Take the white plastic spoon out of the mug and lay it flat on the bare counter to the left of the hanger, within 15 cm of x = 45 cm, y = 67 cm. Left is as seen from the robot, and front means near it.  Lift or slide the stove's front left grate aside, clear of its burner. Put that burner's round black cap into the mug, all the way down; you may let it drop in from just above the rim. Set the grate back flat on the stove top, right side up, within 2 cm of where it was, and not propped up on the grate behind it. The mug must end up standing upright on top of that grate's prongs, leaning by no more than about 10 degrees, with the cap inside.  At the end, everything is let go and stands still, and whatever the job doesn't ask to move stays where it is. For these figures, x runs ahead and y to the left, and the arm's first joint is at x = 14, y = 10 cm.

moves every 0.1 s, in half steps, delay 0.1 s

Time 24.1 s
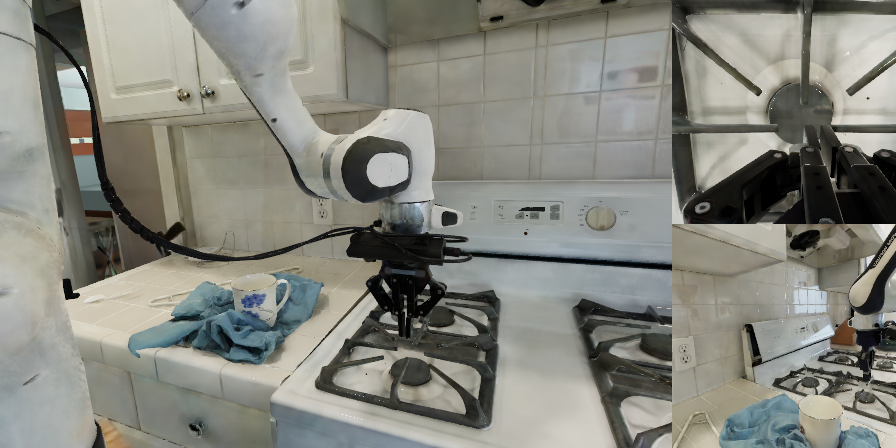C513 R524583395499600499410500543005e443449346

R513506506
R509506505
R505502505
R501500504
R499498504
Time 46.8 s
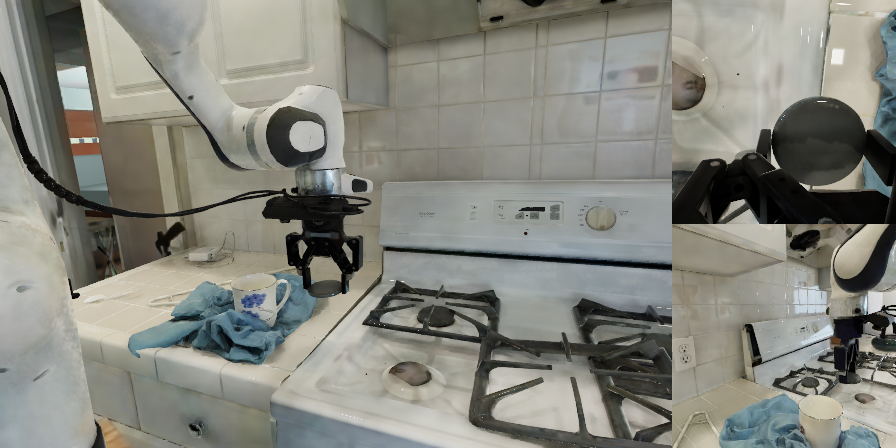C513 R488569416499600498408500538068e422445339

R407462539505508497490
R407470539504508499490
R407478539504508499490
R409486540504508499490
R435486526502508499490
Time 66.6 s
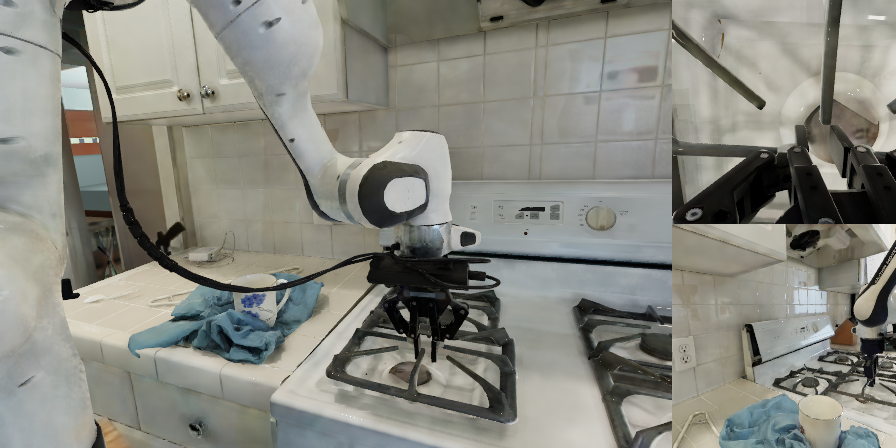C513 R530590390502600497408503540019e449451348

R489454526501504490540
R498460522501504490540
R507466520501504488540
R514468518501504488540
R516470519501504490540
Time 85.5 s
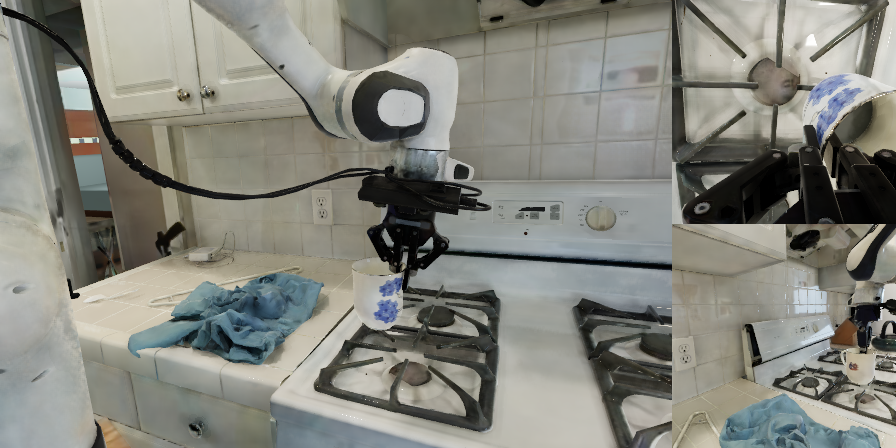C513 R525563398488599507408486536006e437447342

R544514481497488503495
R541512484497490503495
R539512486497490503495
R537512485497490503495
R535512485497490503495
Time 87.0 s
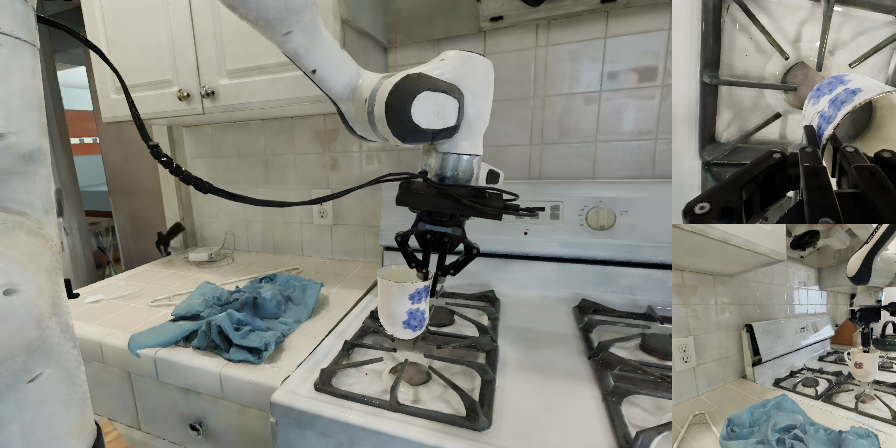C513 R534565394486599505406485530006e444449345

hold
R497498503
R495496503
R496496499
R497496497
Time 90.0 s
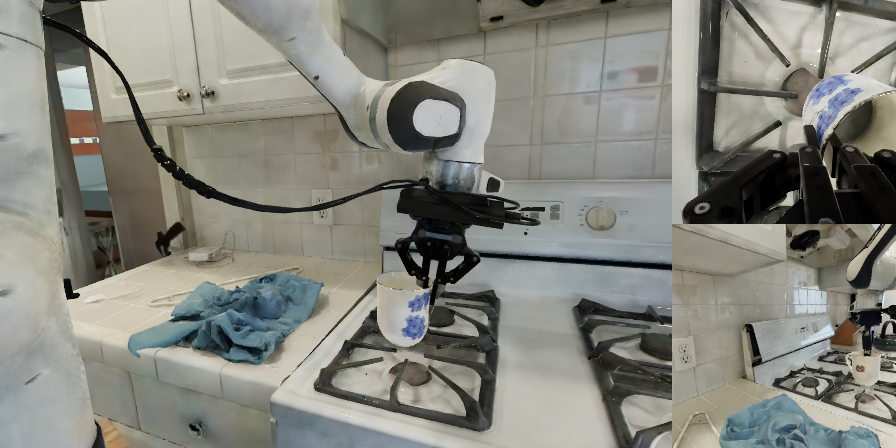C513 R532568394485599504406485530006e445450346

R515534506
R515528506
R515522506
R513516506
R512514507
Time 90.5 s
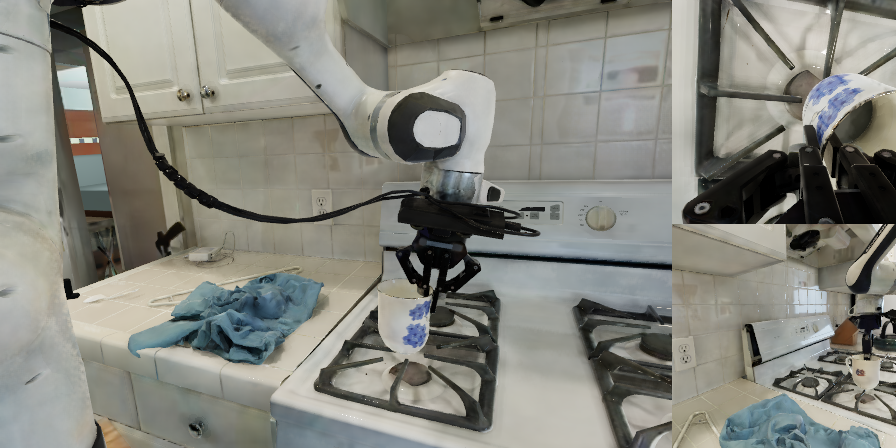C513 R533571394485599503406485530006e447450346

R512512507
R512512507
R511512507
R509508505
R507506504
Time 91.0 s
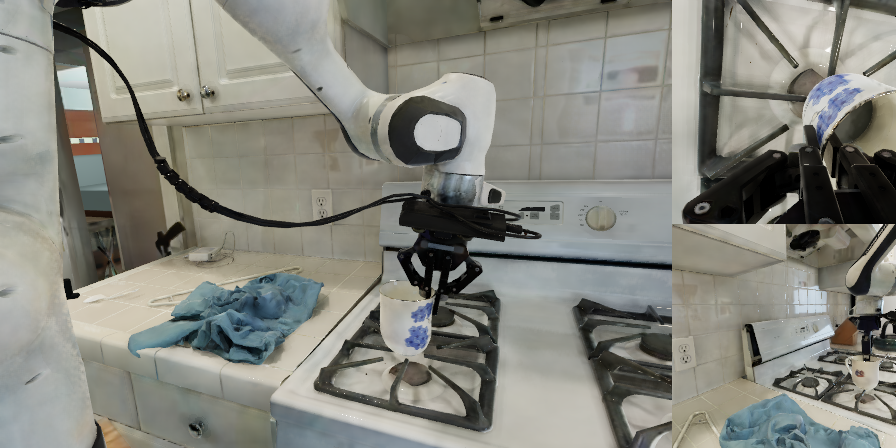C513 R534572394486599503406486530006e447451347

R505506503
R505504503
R505504503
R503504503502500501529
R501504502500500500529
R498504499500500500526
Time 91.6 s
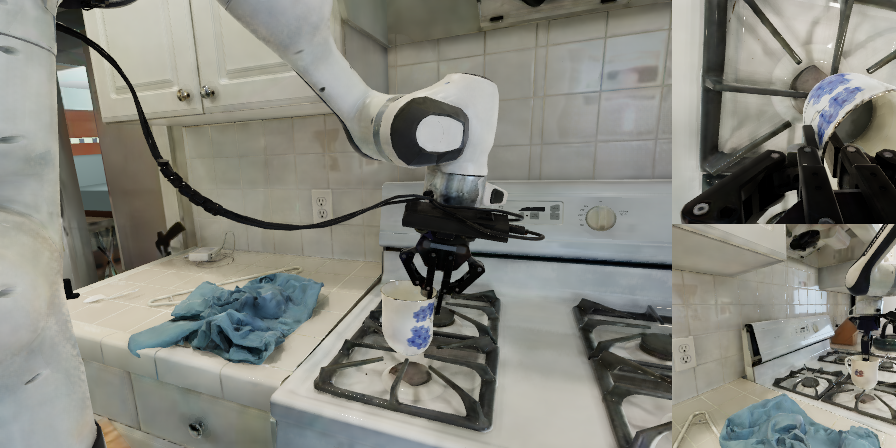C513 R535572394486599504406485530012e448451347

R498502499500500500517
R498498499500500500508
R498496499
R498496499
R496496499
R497496497
R497496497
R497496497
R497496497
R499474496
R503450495
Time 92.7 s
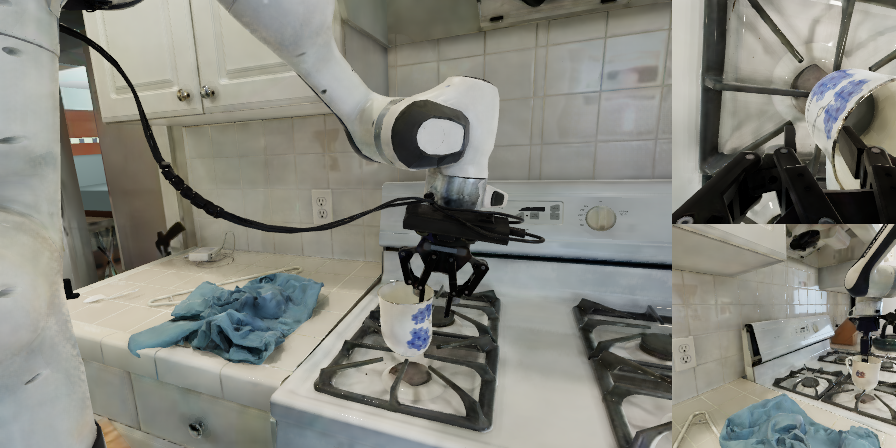C513 R535573395486599505406485530034e448451347

R505422489500500500510
R503402480499500502510
R499402465498500501531
R494410451496500501523
R493442455495500503521
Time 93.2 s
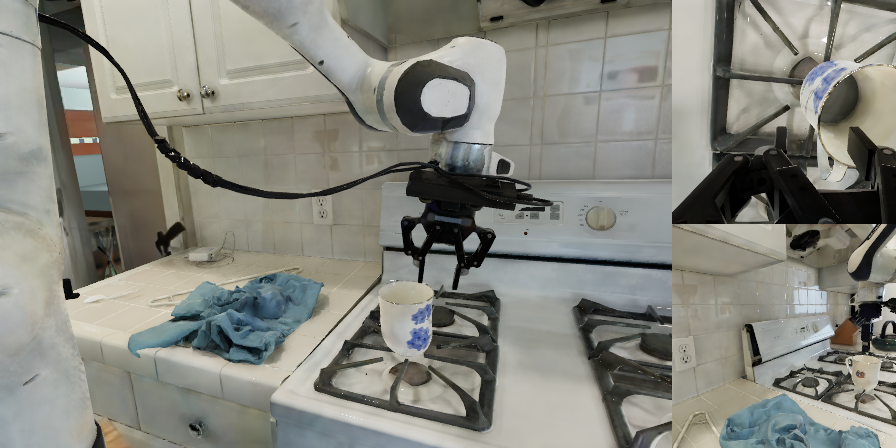C513 R536558393487599507406485530055e444449344

R493470465495500503512
R495492478493498502500
R496504484493498502500
R495506486493498502500
R497506487493498502500
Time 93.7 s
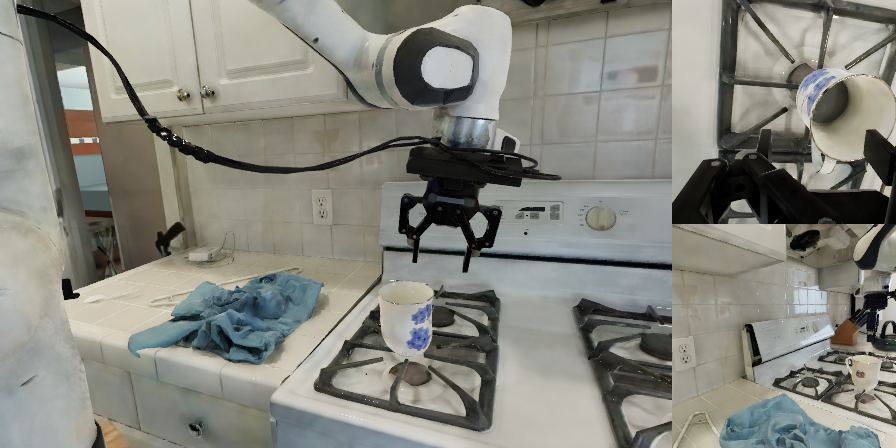C513 R536553390487599507406485531067e441448341

R499506489
R500504492
R501504496
hold
hold
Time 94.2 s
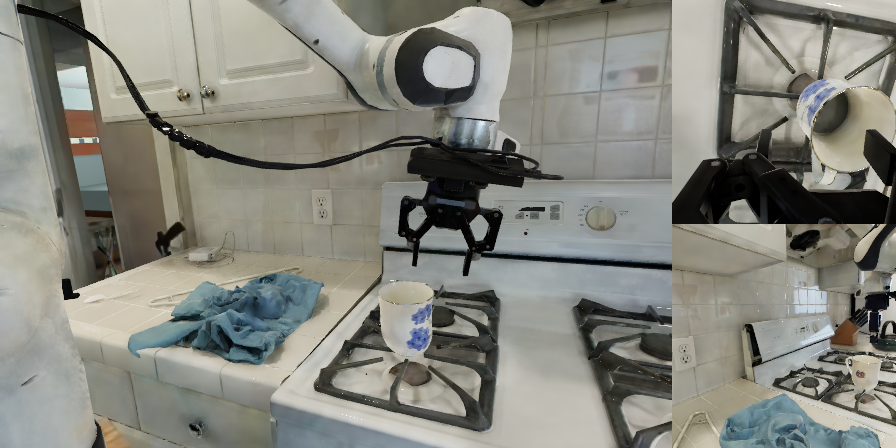C513 R535554388486599505406485530067e441448341

R501500504
R501498502
R503498503
R504498501
hold
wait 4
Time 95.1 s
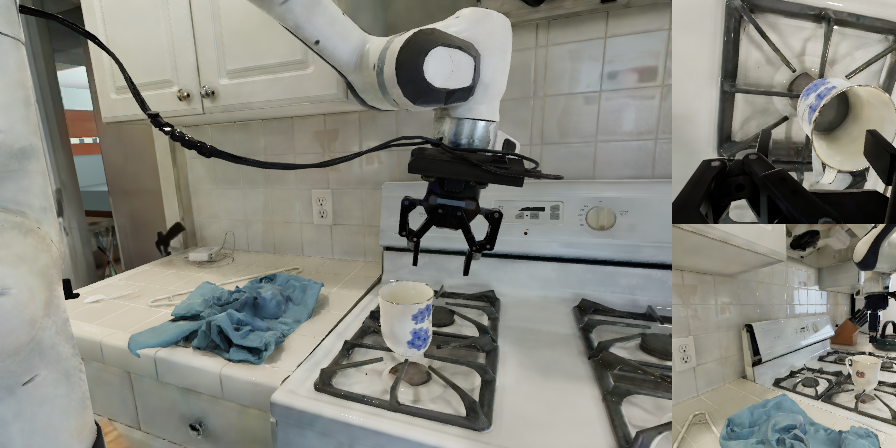C513 R536554389486599504406485530067e441448342

hold
hold
hold
hold
hold
hold
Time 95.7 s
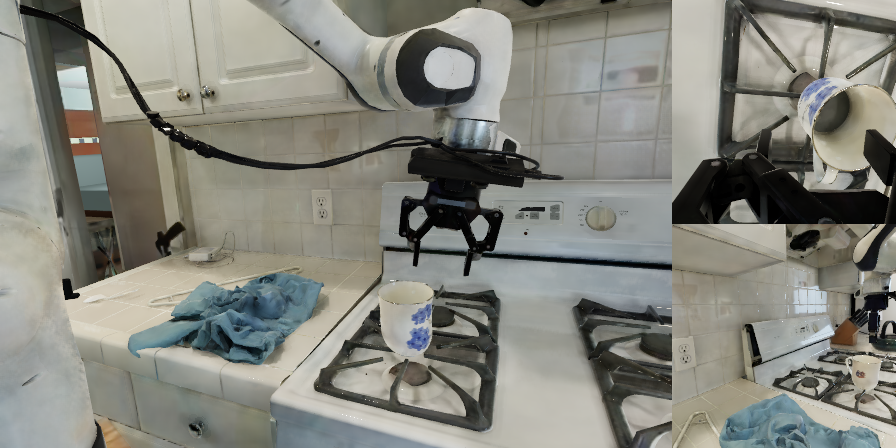C513 R536554389486599504406485530067e441448342

hold
hold
hold
hold
hold
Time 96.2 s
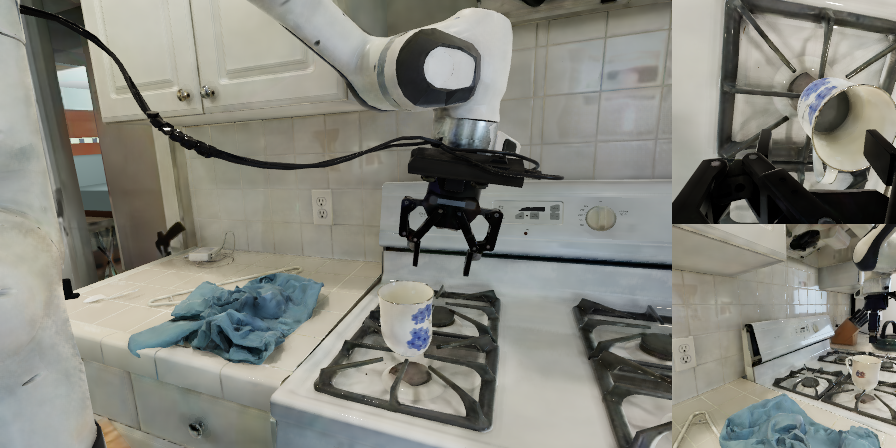C513 R536554389486599504406485530067e441448342

done
